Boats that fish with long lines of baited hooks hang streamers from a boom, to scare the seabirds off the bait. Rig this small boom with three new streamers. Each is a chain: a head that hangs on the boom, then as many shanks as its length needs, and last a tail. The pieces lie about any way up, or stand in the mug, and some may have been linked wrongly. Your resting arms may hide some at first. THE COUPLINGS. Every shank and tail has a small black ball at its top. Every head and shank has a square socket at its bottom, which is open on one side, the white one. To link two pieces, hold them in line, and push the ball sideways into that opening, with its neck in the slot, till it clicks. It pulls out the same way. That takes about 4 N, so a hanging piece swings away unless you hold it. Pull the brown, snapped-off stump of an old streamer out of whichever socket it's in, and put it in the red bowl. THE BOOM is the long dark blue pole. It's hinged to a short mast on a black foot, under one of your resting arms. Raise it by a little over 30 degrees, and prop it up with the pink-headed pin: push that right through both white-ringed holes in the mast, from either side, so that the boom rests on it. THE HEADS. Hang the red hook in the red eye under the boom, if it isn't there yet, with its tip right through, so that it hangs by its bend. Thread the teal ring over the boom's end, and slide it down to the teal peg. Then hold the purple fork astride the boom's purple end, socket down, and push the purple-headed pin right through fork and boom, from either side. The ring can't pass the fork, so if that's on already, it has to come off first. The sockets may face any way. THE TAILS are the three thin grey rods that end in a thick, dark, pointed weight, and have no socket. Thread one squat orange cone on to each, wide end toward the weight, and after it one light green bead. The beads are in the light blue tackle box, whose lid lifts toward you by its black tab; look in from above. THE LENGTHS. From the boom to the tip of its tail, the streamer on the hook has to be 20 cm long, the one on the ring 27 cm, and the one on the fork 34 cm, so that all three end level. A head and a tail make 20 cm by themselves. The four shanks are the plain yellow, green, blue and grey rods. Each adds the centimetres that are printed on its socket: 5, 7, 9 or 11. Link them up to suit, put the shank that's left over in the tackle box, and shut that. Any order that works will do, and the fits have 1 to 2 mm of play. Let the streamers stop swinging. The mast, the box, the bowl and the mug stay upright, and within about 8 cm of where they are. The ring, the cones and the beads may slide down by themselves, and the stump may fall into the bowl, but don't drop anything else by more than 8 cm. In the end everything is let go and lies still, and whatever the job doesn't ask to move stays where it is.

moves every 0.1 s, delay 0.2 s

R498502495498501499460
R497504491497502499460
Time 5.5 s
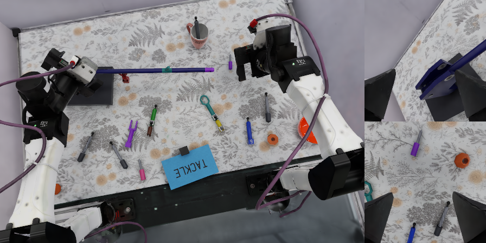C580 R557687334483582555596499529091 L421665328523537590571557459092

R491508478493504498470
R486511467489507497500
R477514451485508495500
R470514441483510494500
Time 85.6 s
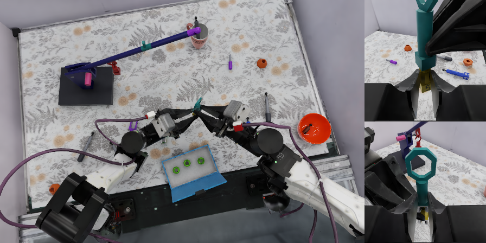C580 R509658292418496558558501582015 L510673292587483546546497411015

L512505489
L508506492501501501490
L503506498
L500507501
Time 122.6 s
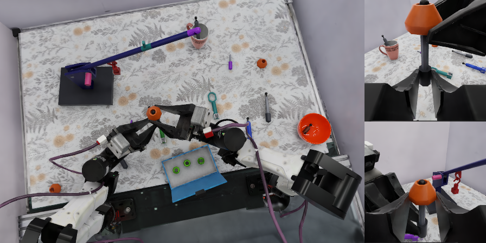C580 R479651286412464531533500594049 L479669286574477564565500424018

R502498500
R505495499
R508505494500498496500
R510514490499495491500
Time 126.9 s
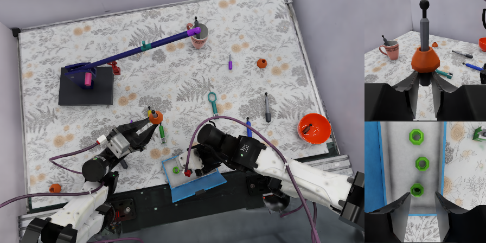C580 R510706257441579482465496594037 L479669286574477564565500424018

R507525496499502496500
R507522496499502496500
R507519495499502496500
R509518495499501496500
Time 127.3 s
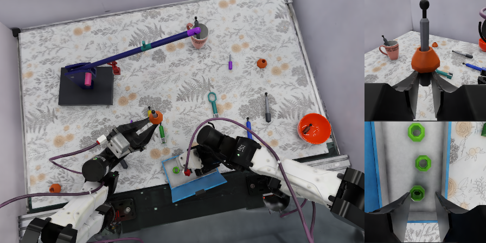C580 R511711257443580481465498594037 L479669286574477564565500424018

R508516495499501496500
R508515495499501496500
R508515495499501496500
R509515495499501496500
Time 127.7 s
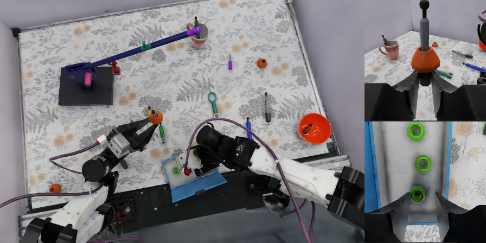C580 R511712257443580481466498594037 L479669286574477564565500424018

R508514495500501497500
R507512496500501497500
R503506499
hold
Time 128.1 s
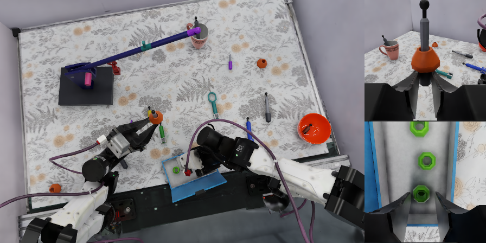C580 R513715255445581480466500594037 L479669286574477564565500424018

hold
hold
hold
hold
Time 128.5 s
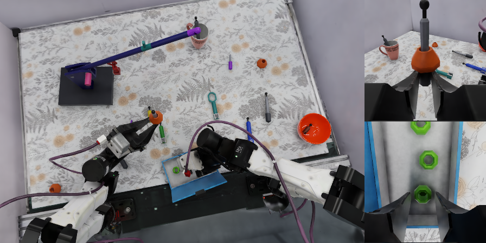C580 R513715256445581481466499594037 L479669286574477564565500424018

hold
R501500499500500500463
R501500499499500500463
R501500499499500500476
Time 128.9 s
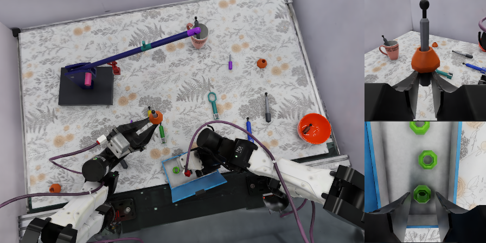C580 R513715256445581481467499594024 L479669286574477564565500424018

R501500499500500500476
R501500499500500500476
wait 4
R502499499499500499490 L501504500500499502490
R504498498 L502508501500498504490
R507494497498500496490 L504518501499495508490
R510490495497500495490 L505529501497493512490
R510480496497501494490 L509539498495491515490
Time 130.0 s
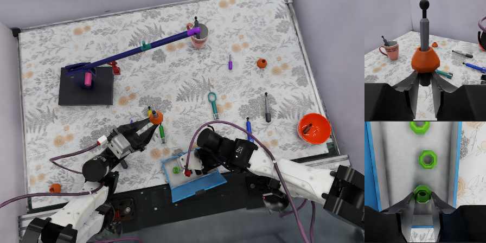C580 R513715255445582481467499594024 L480669286574477563565502424018

R508471497497502495490 L510545495494491517490
R498456504497507499490 L512546490494493516490
R490446510497511502490 L512544487493496514490
R483436519495519505490 L508536488494498511490
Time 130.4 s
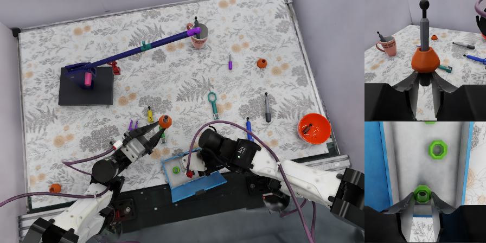C580 R517711254450584479468505595024 L487676283576486564565510425018

R479430526494526506490 L506531489494499508490
R477424533493532508490 L501527494494498507490
R475420537493536509490 L498524496494498506490
R475420541494536510490 L495521498495497505490
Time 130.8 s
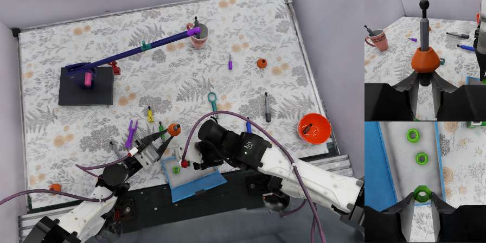C580 R511696259443581485484507598024 L491680279578491562563512423018

R475422543495536511490 L495519498496498504490
R476434541496530510490 L495518498496498504490
R477445538497526509490 L495517498496498504490
R481460530499518508490 L495516498496498503490
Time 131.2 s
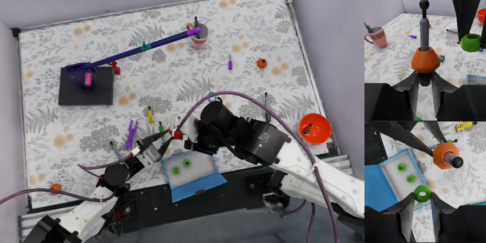C580 R502669271430571505518511598024 L491681279578493563563512423018

R483469524501512507490 L495516498496498503490
R489480517502507505490 L496514499497498503490
R491484514503505504490 L497510500498499502490
R493486513503503503490 L499506500
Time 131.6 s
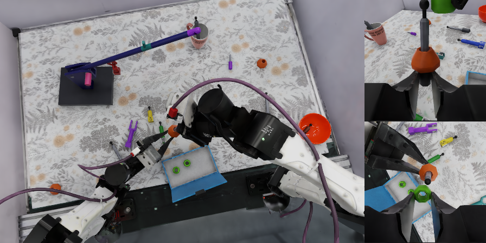C580 R498662276428568512530515594024 L490684278577496564564512424018

R493486512504503504490 L500503500
R493485512504502504490
R493485511504502504490
R493485511504502504490
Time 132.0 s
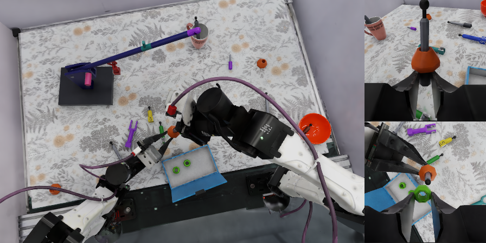C580 R498662277428569513531515594024 L490686278577498564564512424018

R493485511504502504490 L500498500
R494486510503502504490
R495490508503501503490
R497495506
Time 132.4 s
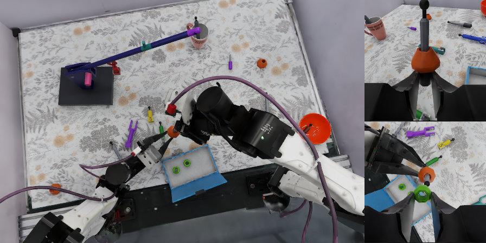C580 R497660278427567514531514594024 L490686278577498564564512424018

R498499503
hold
hold
hold
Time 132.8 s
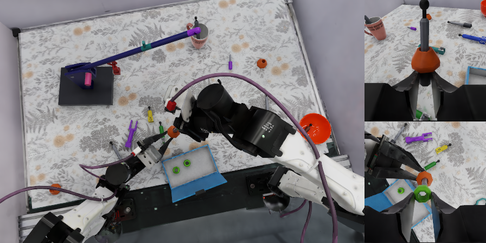C580 R496659279426566516532513594024 L490686278577498564564512424018

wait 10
R499501501
R499502501500500501490
R499503501
R498506501
R499510500
R500514498
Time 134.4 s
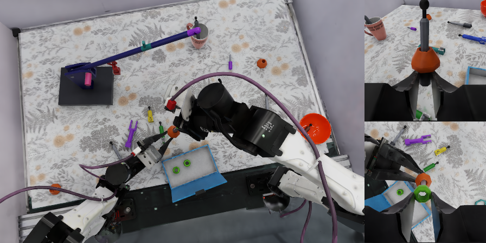C580 R496658280425564517532513594024 L490686278577498564564512424018

R501517497
R502516496
R503513495498500498490
R503510495
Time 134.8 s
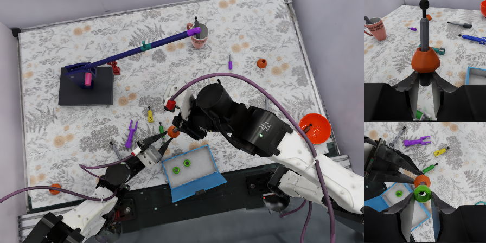C580 R495660281425564517532513594024 L490686278577497564564512424018

R503508495
R503508495
R503508495
R502506495
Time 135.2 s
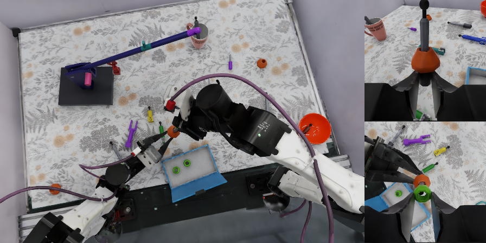C580 R495661281425565517532513594024 L490686278577497564564512424018

R502503496
R502502496
R502501497
R501500498
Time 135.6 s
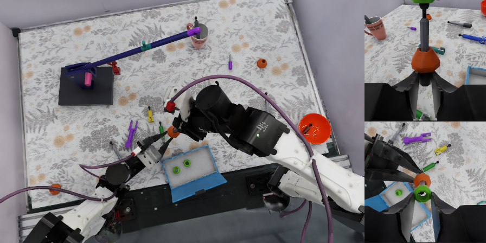C580 R496663280426565516532513594024 L490686278577498564564512424018

R501500498
R501500498
R501500498
hold
hold
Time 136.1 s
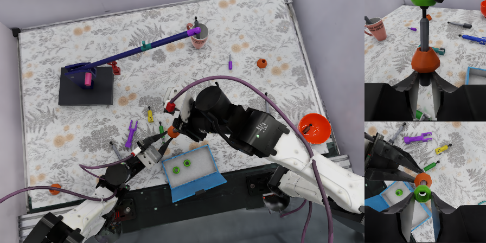C580 R496663280426565516532513594024 L490686278577497564564512424018

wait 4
R500501500
R498501501501500501490
R497502502
R496504502
R494506503
R493507503502501502490
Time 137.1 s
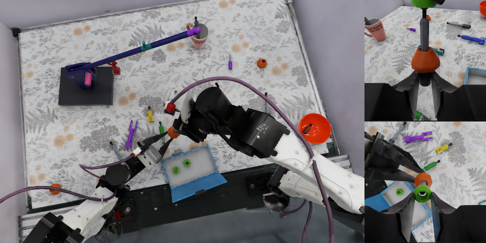C580 R496663279426565516532514594024 L491685278577497563563512423018

R493506503502501503490
R494506503501501502490
R495505503
R495503504
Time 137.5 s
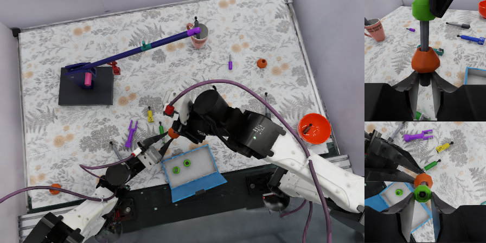C580 R495666279426566516532514594024 L491685278578497563563512423018

R496505503
R497506502501500500490
R497504502
R498502502
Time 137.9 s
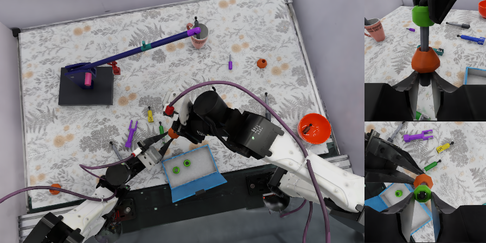C580 R495667279426565516532514594024 L491685278578497563563512423018

R498502502
R498502502
R498502502
R498502502
R498502502
R498502502
R498502502
R498501502
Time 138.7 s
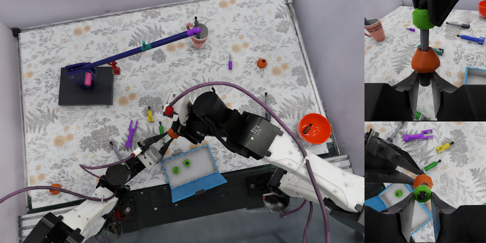C580 R495668279426565516532514594024 L491685278578497563563512423018

R498501501
R498501501
R498501501
hold
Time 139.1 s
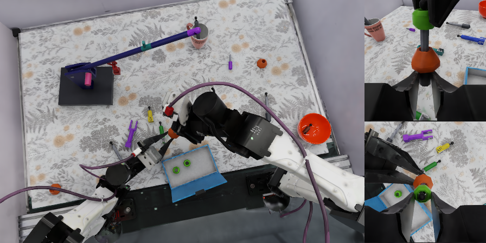C580 R495668279426565516532513594024 L491685278578497563563512423018

hold
hold
hold
hold
hold
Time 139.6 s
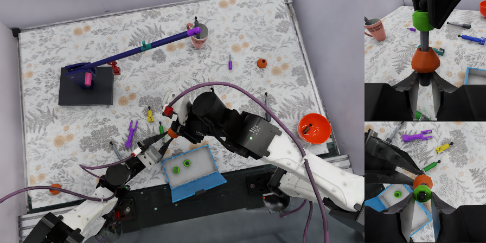C580 R494668279426565516532513594024 L491685278577497564563512424018

hold
R500500501500500500514 L496501500499499500490
R500502501500500499514 L492502501
R500501501500500500513 L481505503498496499490
R501499500 L471509504496494499490
R503495498 L457513508495491498490
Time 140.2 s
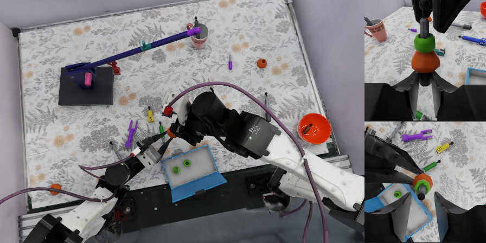C580 R494669279426566516532513594037 L488684279575496566566512425018

R506493497 L450510511496490497490
R508490497 L439511521495486497490
R509488497500499501500 L435512527495483496490
R502478504504498507500 L431517536493480496490
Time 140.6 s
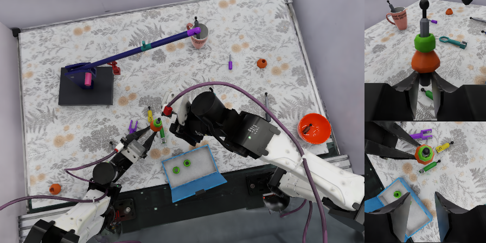C580 R494669279427566516532513594037 L470688285562499578578509438018

R494467512507497514500 L431523543490478496490
R480457524513497525505 L436520550492479496490
R467450534517496534505 L442512555495480496490
R461457538519496538500 L456510551497485497490
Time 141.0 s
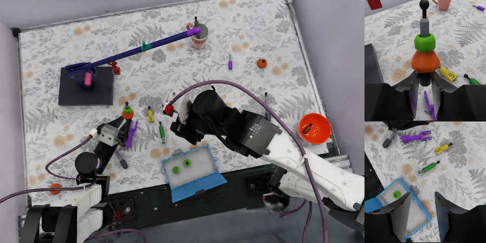C580 R493666282423561518532513594038 L446696298539508592592502461018

R459463541520496538500 L467509547498488497490
R460473541519497537500 L481506537499493498490
R461482541517497535500 L489506530499496498490
R464485540516497535500 L495506520499498498490
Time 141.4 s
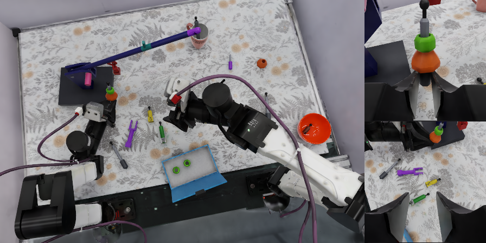C580 R483662293408532524527507596041 L435699313526509596597500474018

R467482539517497535500 L498507514
R468479538517497536500 L500507508498500498490
R470478537518497537500 L501505505
R469486538515498534500 L501503504
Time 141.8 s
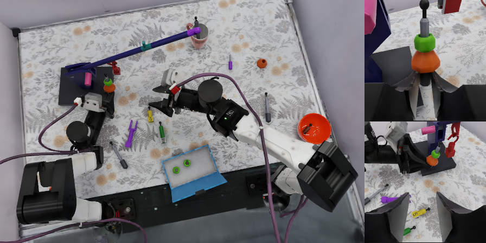C580 R472669306403507525525504597041 L433700318524510597597501476018

R468492540514499532500 L502503503
R466492540511500527500 L502504503
R467495539509500522500 L502504502
R473494532507501516500 L502503501
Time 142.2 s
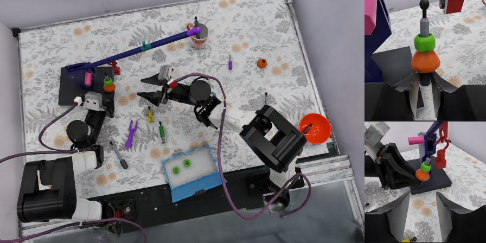C580 R461681317404484523523504597041 L433700318524509597597500476018

R477494528505501511500 L501501500
R485488519504501508500
R489482514504501507500
R494480510504501506500
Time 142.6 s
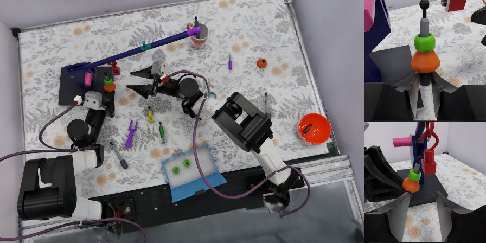C580 R452687325406475522522502598041 L434701319524510596597499476018

R496481508503502505500
R498484507502502504500
R498486507502502504500
R498487506502501504500
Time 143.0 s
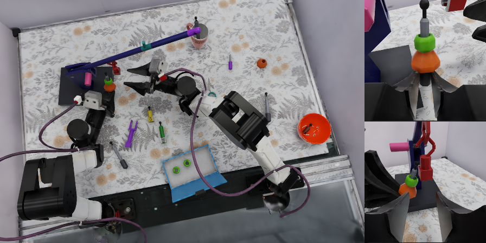C580 R451685325406472521522501598041 L434701319524510596597498476018

R498487506502501504500
R499488505501501503500
R500492504
R500496503
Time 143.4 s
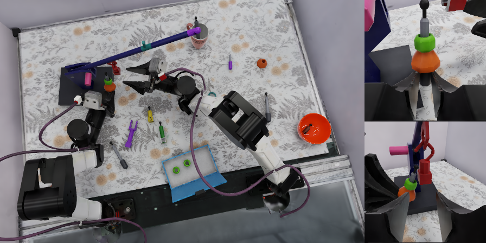C580 R451683326407470521522500598041 L434701319524510596597498476018

R500497502
R501498502
hold
hold
